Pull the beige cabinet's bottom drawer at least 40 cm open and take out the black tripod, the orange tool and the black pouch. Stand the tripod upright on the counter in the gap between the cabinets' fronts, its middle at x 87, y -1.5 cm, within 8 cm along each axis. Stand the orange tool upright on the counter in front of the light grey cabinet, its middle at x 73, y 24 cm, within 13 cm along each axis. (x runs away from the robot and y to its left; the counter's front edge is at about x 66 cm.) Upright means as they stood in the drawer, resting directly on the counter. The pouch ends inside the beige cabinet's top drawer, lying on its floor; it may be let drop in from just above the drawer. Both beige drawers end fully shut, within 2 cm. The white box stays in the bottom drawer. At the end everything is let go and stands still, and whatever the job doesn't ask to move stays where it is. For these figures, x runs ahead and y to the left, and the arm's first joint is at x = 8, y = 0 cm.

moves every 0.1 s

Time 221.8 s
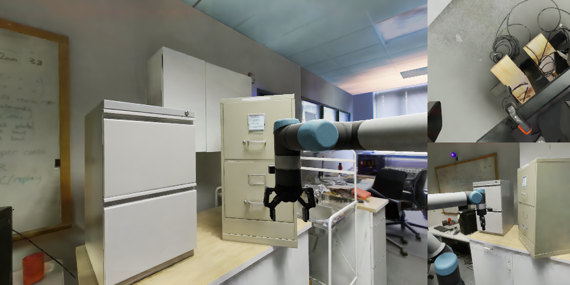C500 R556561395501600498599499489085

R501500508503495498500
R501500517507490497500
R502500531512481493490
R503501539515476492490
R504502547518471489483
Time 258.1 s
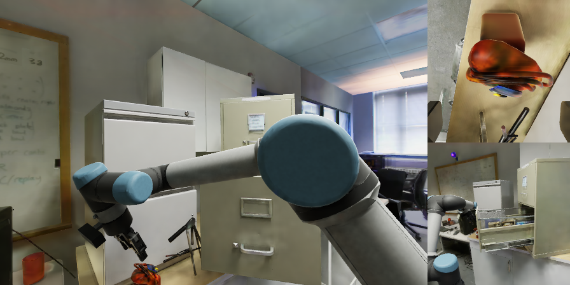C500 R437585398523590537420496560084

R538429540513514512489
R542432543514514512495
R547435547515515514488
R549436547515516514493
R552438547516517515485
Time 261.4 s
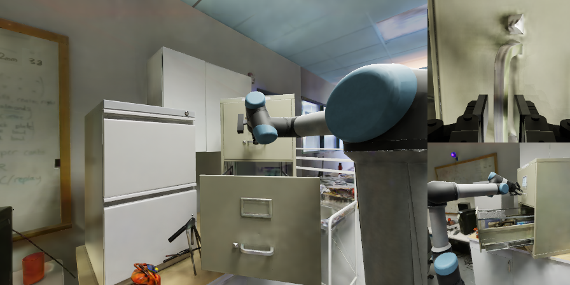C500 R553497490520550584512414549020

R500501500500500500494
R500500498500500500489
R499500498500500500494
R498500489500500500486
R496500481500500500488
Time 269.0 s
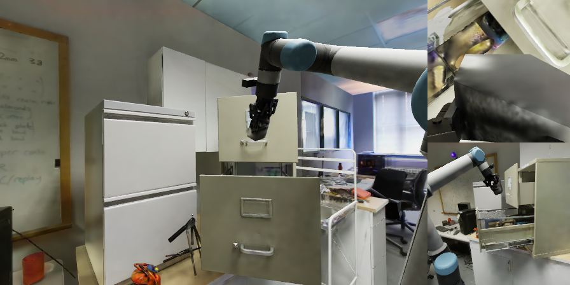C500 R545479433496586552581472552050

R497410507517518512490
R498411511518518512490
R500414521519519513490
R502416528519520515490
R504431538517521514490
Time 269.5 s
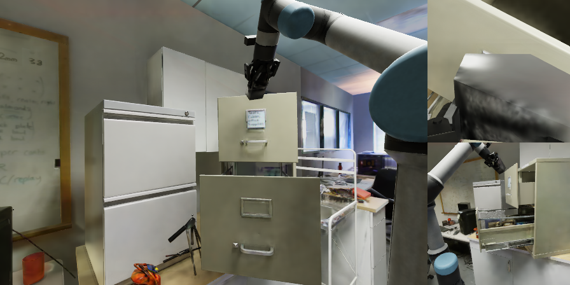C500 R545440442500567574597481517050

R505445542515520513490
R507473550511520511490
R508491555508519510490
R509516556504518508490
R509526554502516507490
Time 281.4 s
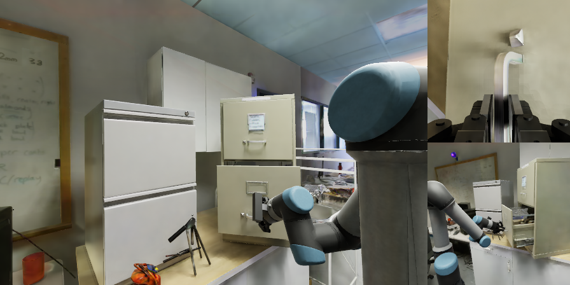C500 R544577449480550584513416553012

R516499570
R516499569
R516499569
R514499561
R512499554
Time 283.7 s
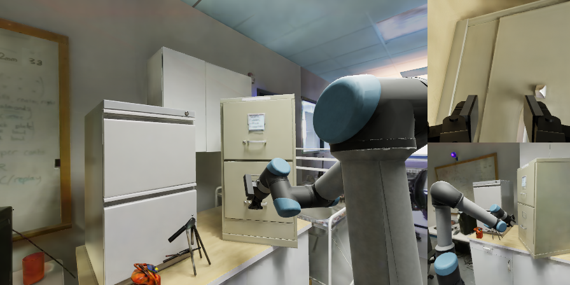C500 R541570475477566572500426568034

R422485463475485485516
R422485463475484485508
R422483461475484485508
R422483461475484484500
R423486460475485484500
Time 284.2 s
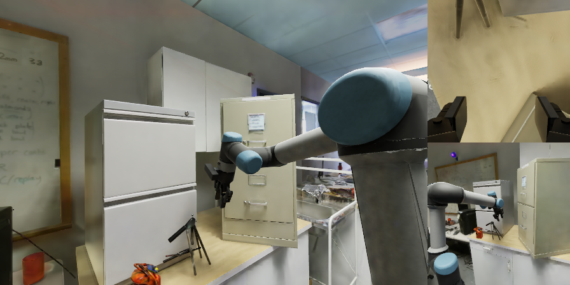C500 R501563455486595529463468587050

R424489461475485484500
R435503467480487487500
R445515473484489490500
R466525484491494494500
R478526491495497497500
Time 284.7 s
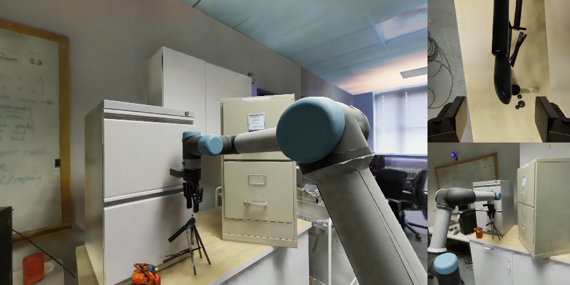C500 R476567442500600501446499584050

R492518498
R496508500
R499502500
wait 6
R500511500500499500500
R500521500500498500500
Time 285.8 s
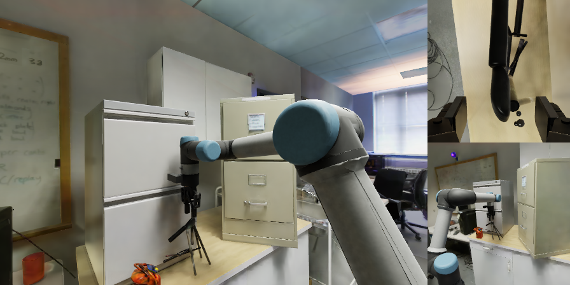C500 R474572441500600500445500583050

R500529500500497500500
R500529500
R500525500
R500521500
R500511499500499500492
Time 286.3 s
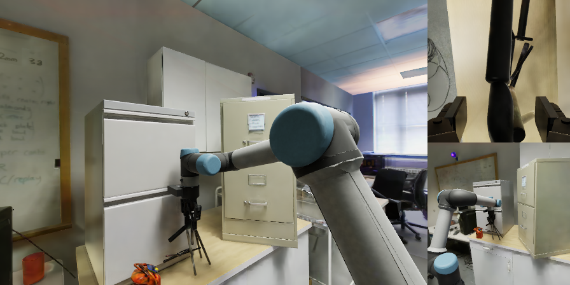C500 R474583441500600500443500582050

R500505499500499500492
R500500500500499500460
R500500500500500500460
R500500500500500500460
R500500500500500500470
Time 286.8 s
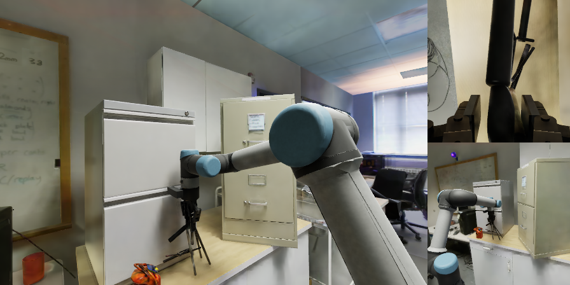C500 R474584441500600500442500582030

R500500500500500500470
R500500500500500500470
R506490501500497500490
R513481502500495500490
R530480510500488500490
R543485517500482500490
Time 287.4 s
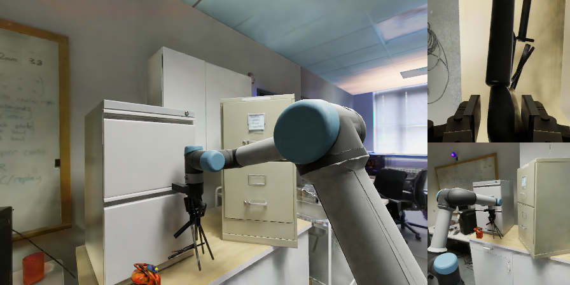C500 R481580443501600500434501575030

R552492524500474500490
R553494526501472500490
R550496531501466501490
R548496534501462501490
R534496541500462500490
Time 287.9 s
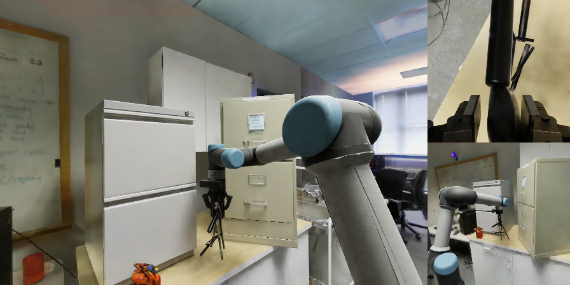C500 R502579455500600500408500538030

R523496546500466500490
R500496552500476500490
R487497553501484501490
R478504547501492500490
R481511539500494500490
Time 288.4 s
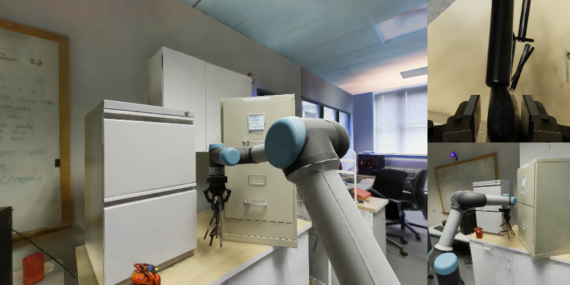C500 R502579478500600500400500501030

R488515523
R493514512
R498508503
R499503501
hold
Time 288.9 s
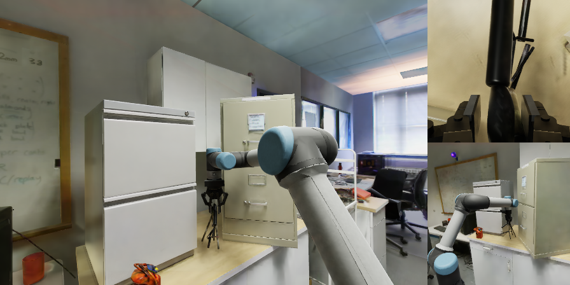C500 R499584483500600499400500499030

hold
hold
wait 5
R500499500501500500522
R500499500501500500522
R500488500500500500522
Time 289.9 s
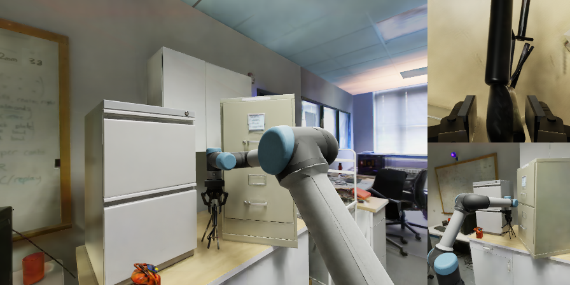C500 R499583483500600500400500499042

R500477500500500500516
R502463496500500500505
R504457493
R510458480500500500508
R516463469500500500507
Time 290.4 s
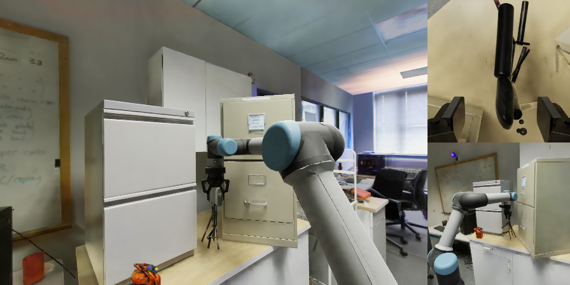C500 R501567478500600500400500499056

R523471456500500500518
R526476452500500500511
R526482451500500500525
R525484452500500500518
R520490462500500500514
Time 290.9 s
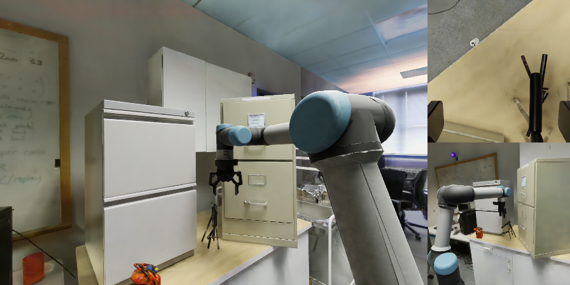C500 R512557457500600500400500499083

R516493472
R508498487
R503499495
hold
hold
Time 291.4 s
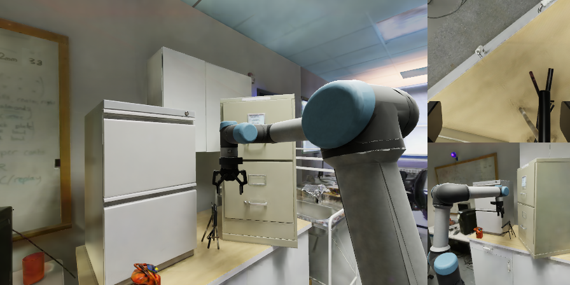C500 R515555451500600500400500499084

R500502500
R500502500
hold
hold
hold
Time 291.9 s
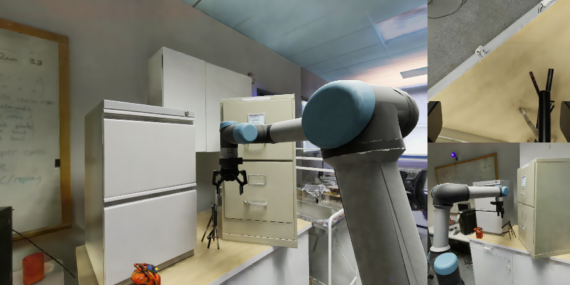C500 R515555451500600500400500499084

hold
hold
hold
hold
hold
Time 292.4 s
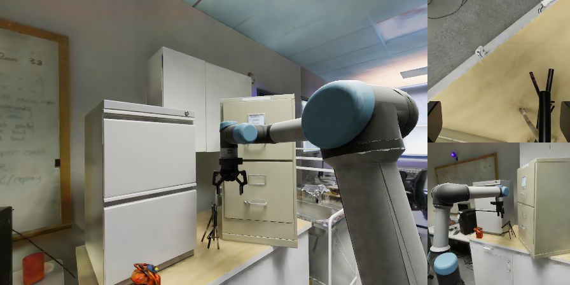C500 R515556451500600500400500499084

done
